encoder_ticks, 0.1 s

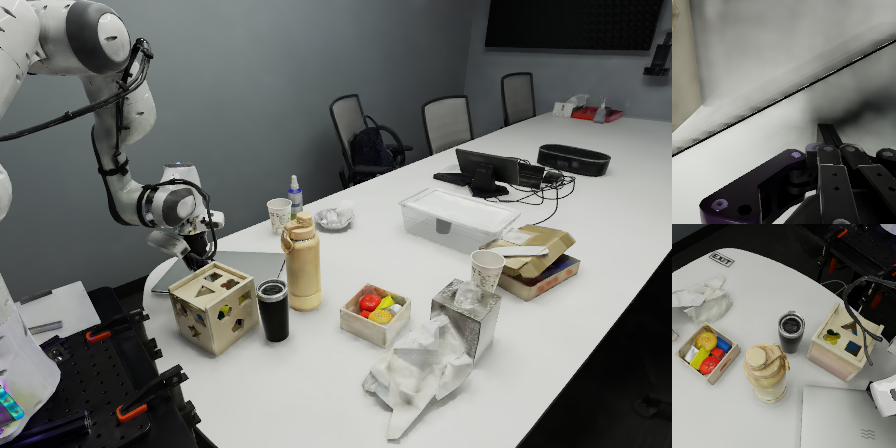R joints 40 51 -2 -119 2 169 20, 419 333 35, 0 0 -100, -27 96 1, 0. Camera 116 -632 675, 57 69 -45, 76 -65 -2
2501,2623,2029,693,2066,3971,2281,0

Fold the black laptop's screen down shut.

2504,2574,2026,658,2067,3955,2281,40
